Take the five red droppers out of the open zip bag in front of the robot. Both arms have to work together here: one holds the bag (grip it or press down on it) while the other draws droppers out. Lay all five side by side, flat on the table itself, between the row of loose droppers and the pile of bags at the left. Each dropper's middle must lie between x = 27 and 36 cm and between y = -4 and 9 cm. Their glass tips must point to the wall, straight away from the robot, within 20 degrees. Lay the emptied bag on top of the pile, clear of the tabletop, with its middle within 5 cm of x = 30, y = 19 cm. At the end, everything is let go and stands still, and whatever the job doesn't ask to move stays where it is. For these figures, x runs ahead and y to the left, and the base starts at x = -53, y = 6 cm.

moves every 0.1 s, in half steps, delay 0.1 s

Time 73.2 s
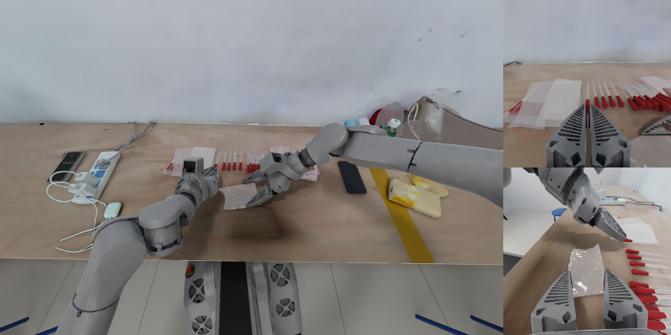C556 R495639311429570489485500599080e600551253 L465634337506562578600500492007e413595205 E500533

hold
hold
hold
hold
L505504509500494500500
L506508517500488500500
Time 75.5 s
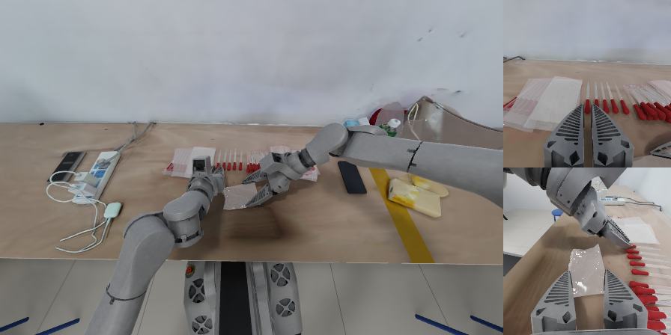C556 R495639311429570489485500599080e600551253 L467638341499562578600500501018e422597207 E500533

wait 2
L499486496
L500470490
L492456474498504500522
L485450463498510500522
L461460439500520502511
L440474416500528502500
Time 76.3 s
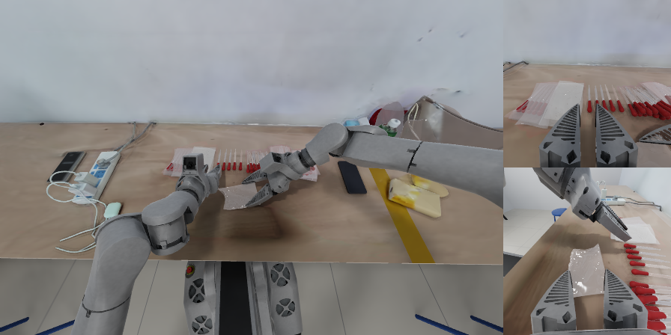C556 R495639311429570489485500599080e600550253 L464629336503562578600499496038e418596203 E500533

R495486503 L428484404500530502500
R489470506 L428486402499530504500
R480452513 L430488400497532504500
R473440520 L434488401497532504500e364366394
R448450535500512500500 L434492399497532504500e388348388
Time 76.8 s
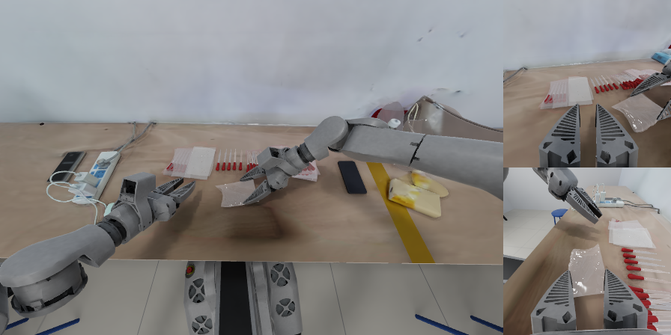C556 R493633313429570489485500599080e599549255 L446621314524561575595499470039e389582180 E500533

R426464547500524500500 L433496397497532504500
R413482552500530500500 L440502392493532503500
R409492555500532500500 L444508388492532501500
R407498553500532500500e449530529 L457512411494524501500
R406502548498532500500e441538529 L472514433494516499500
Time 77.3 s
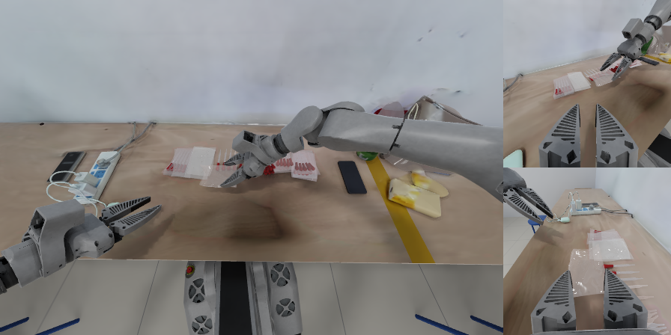C556 R474626328429570508510499600080e592549261 L429615292542561567584502445039e374552155 E500533

R407516537496532499500 L485506465496508497500
R407512542498532500500 L494506489
R406504546498532500500
R404504544498530500500
R423504531498522500500
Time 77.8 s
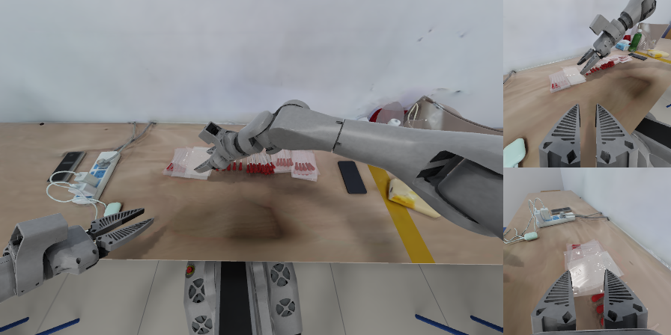C556 R452627343435570529540499592080e575556268 L426616285546562563580500441039e375547149 E500533

R441506517498516502500e433528504
R471504508498508502500e462522498
R489510492
R499504496
hold
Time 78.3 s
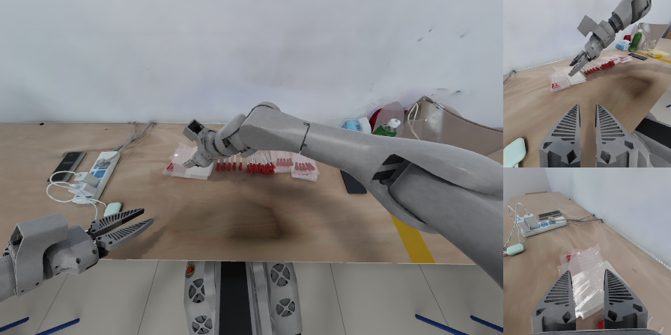C556 R442628347437570535549500587080e563561270 L426616285546562563580500441039e375547149 E500533

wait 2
R500510500
R500518500
R498522500
R496524497
R496514497500500500521
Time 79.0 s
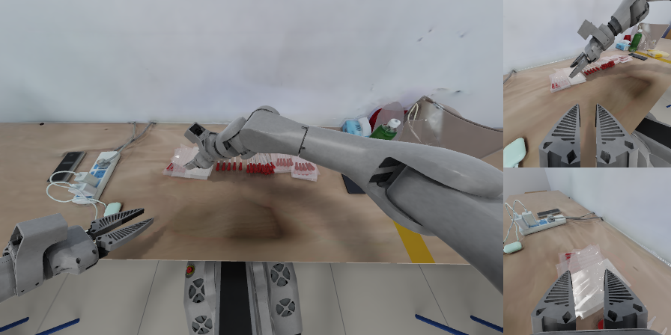C556 R443631347438570535549500587080e563562269 L426616285546562563581500441039e375547149 E500533

R496504497500500500521
R498500500500500500513
hold
hold
hold
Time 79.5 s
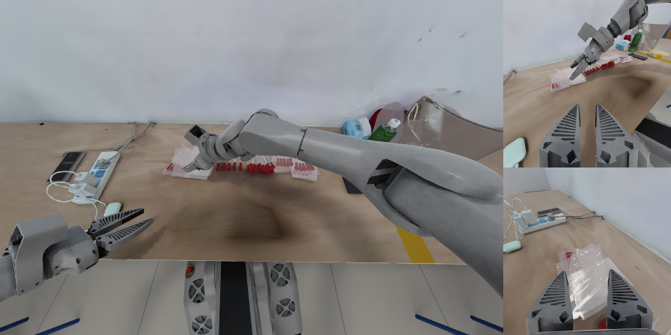C556 R442632347438570535549500587100e562562269 L426616286546562563581500441039e375547149 E500533

hold
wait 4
R509482495
R518464491
R538446479
R553440470
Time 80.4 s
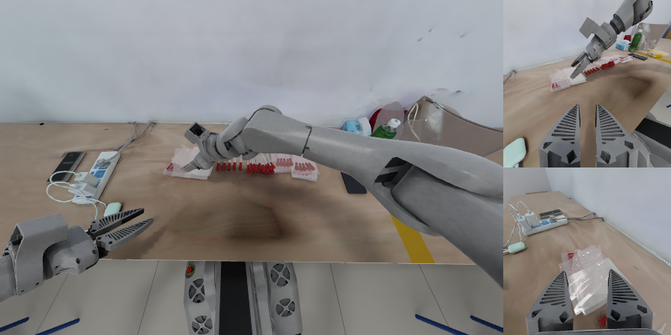C556 R444627345437570534549501587100e566561268 L426616286546562563581500441039e375547149 E500533

R574454451
R589468437
R596482428e597500446
R598484428e594498437
R597492420
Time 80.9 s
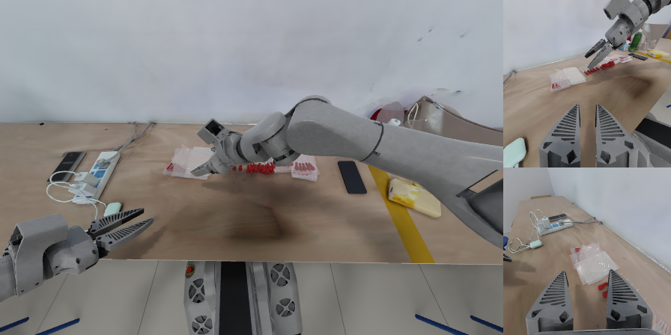C556 R461615331437569535549500587100e586557261 L426616286546562563581500441039e375547149 E500533

R597490422
R577488443
R557490460
R527494480
R509500493
